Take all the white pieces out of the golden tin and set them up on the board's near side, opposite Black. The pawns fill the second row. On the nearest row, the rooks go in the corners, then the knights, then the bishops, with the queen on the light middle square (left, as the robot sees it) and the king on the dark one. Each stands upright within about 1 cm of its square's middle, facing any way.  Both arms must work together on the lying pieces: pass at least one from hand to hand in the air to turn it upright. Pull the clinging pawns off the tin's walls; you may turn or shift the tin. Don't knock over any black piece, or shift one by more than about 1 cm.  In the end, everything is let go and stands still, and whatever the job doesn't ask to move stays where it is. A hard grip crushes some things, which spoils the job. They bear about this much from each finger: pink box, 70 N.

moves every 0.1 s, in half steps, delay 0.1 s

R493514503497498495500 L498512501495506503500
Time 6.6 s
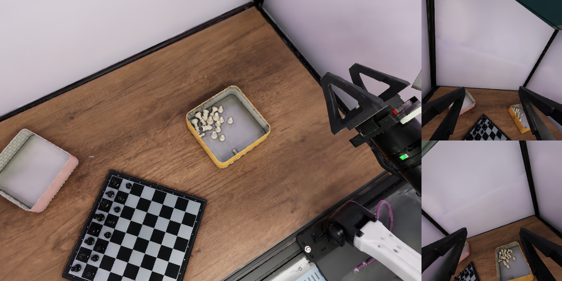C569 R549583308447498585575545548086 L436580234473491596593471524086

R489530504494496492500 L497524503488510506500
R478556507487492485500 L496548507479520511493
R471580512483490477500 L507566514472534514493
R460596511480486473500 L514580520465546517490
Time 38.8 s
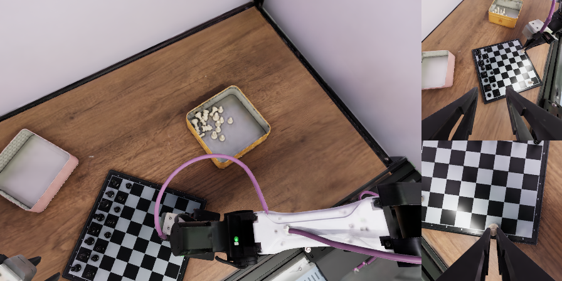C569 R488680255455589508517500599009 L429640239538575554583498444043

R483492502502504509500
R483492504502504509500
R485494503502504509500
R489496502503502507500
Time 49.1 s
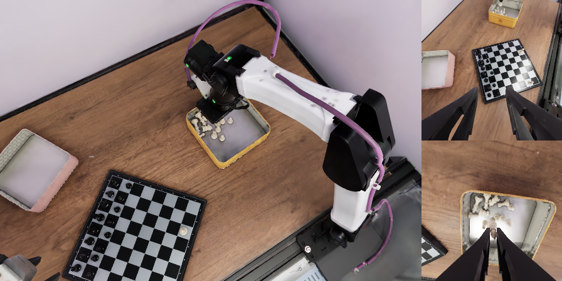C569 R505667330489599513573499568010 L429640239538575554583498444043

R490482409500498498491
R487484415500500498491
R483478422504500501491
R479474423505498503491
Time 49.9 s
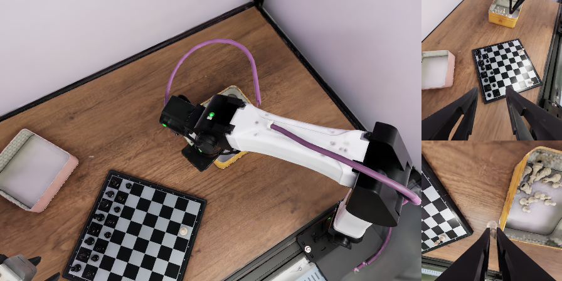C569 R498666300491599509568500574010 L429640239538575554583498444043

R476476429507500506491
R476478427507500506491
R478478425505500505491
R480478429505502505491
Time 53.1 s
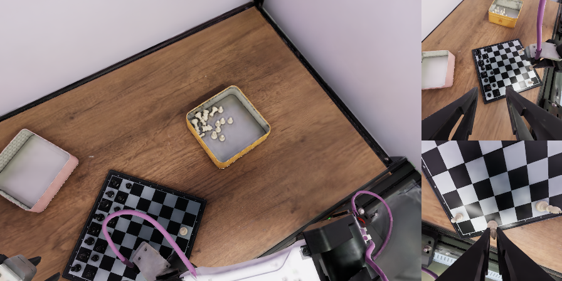C569 R480679233487599509557500582009 L429640239538575554583498444043

R494506507
R496504507
R497506505
R497504505
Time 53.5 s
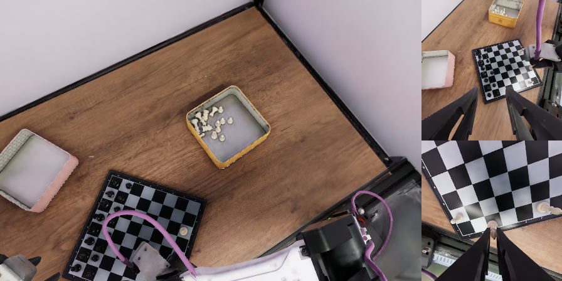C569 R480679233487599509557500582009 L429640239538575554583498444043

R497502503
R498496501
R496494499
R497492497
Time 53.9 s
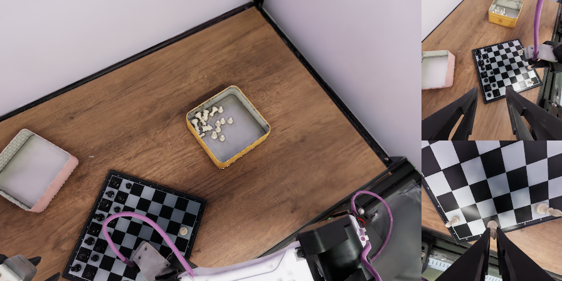C569 R480680234488599511557498582009 L429640239538575554583498444043

R497494497
R496494499
R498494500
R498494500
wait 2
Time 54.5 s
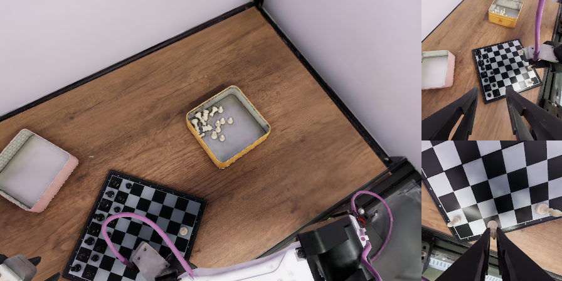C569 R480680234487599511557498582009 L429640239538575554583498444043

hold
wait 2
R502500500498500500519
R502500500498500500519
R500500500498500500518
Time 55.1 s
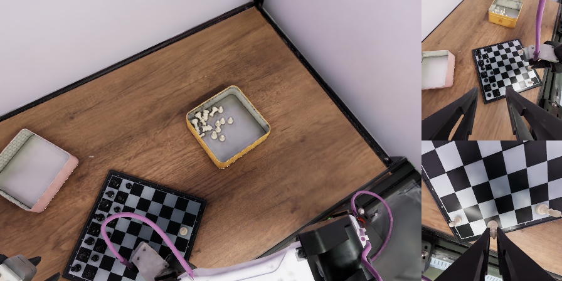C569 R479680234487598511557498582018 L429640239538575554583498444043

hold
hold
hold
hold
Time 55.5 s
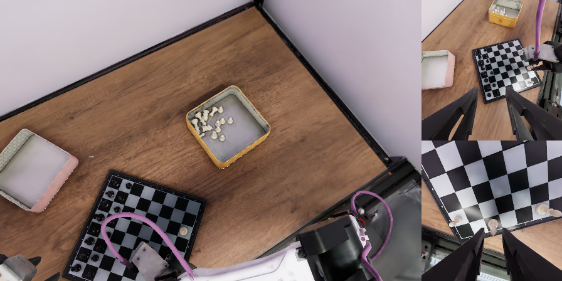C569 R479680233487599511557498582028 L429640239538575554583498444043

R502478499
R502458499
R510436519500496500500
R519424541500494500500
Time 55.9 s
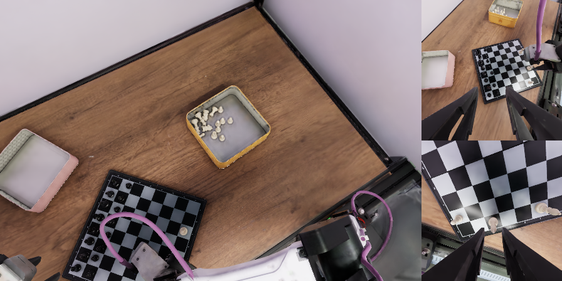C569 R479678233487599511557498582028 L429640239538575554583498444043

R534438567500490498500
R537452589500488498500
R542476594499486496500
R546498591500482492500
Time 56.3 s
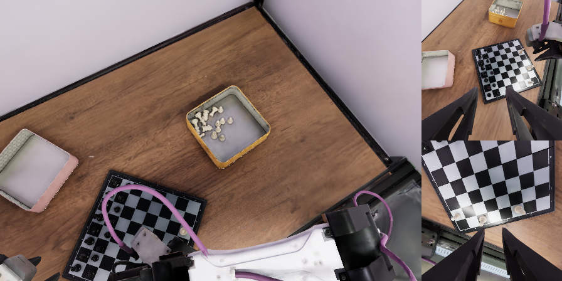C569 R482669243486599510556499583028 L429640239538575554583498444043

R546506585500480492500
R543504580499478494500
R539496581499478498500
R532492581498478500500
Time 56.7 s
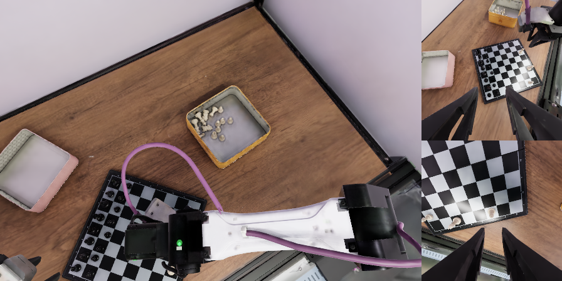C569 R489670257492599509552496585028 L429640239538575554583498444043

R530494581498478500500
R530498581498478500500
R535500580498476500500
R535500578498476500500
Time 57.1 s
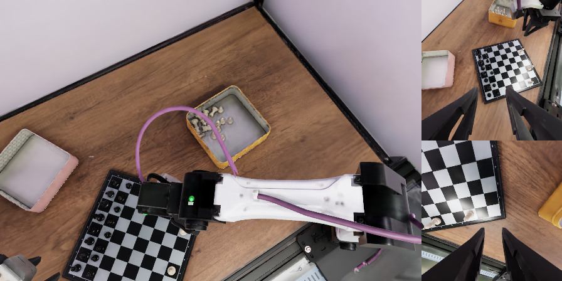C569 R494669271494600508547496588028 L429640239538575554583498444043

R535498578498476500500
R533498580498476500500
R536500576499476498500
R538500577499478498500
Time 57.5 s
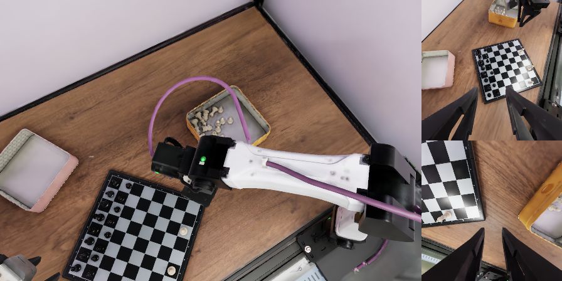C569 R499669284494600506542497591028 L429640239538575554583498444043

R539500577497476495500
R538500575497476495500
R535500578497476495500
R531502579497476497500
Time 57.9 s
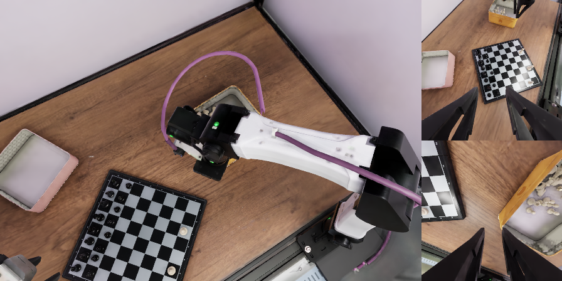C569 R505669298495600506536496593028 L429640239538575554583498444043

R529506579495476495500
R531512577494478492500
R531510577494478492500
R532510575494478492500
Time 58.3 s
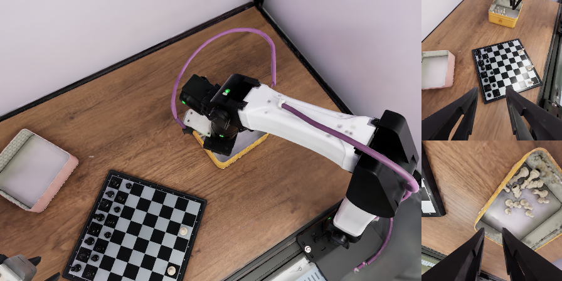C569 R510668311496600505530496595028 L429640239538575554583498444043

R534510576493478494500
R531510569493478494500
R530512558493480494500
R522512546493480494500
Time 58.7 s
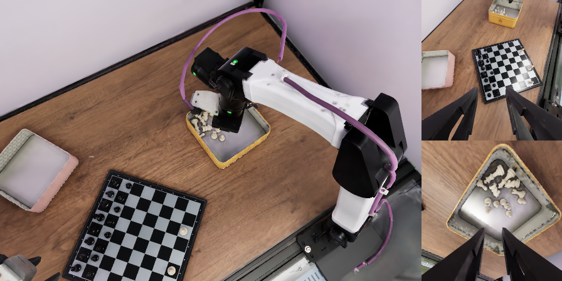C569 R515668325498600505525496597028 L429640239538575554583498444043

R514512526495484497500
R512518519495486497500
R511524513495490497500
R509528514495492497500
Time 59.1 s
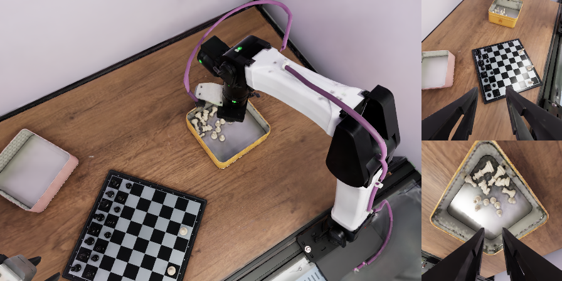C569 R517669330499600504519496598028 L429640239538575554583498444043

R508528516495494497500
R504524517496494499500
R504522519498494500500
R502522519
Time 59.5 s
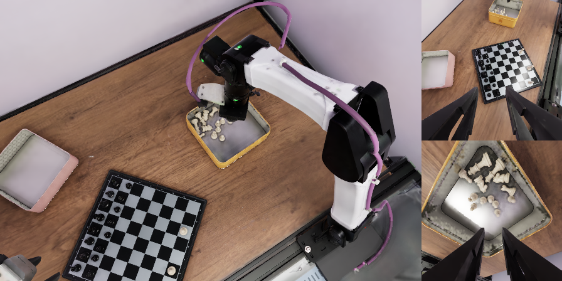C569 R519671331501600502517498599028 L429640239538575554583498444043

R502522517
R501518515
R497514512
R496512509
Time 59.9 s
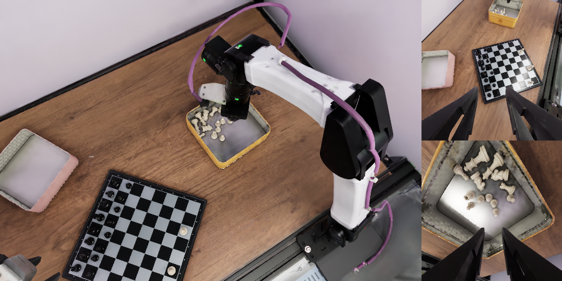C569 R520673332502600501516499599028 L429640239538575554583498444043

R496510509
R496510509
R496510509
R496510507
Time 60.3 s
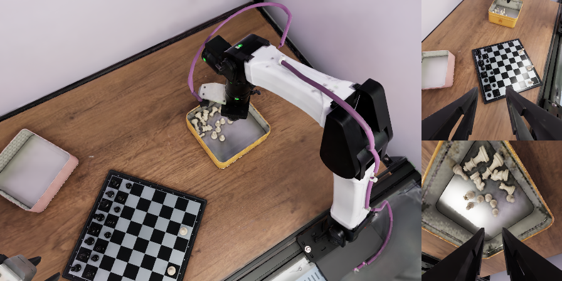C569 R520673333502600501516499599028 L429640239538575554583498444043

R497508505
R498502501
hold
hold
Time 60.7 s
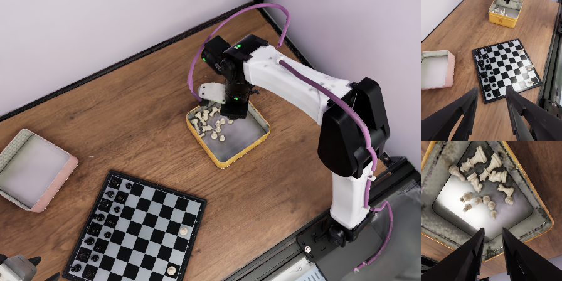C569 R519674334502600501515499599028 L429640239538575554583498444043

hold
R500516500
R501530502
R503534503
R507542497
R508544494
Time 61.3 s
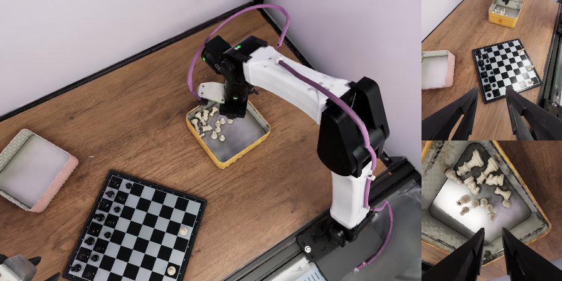C569 R518676335500600502515498599028 L429640239538575554583498444043

R506538491
R506536491
R506534491
R509530490
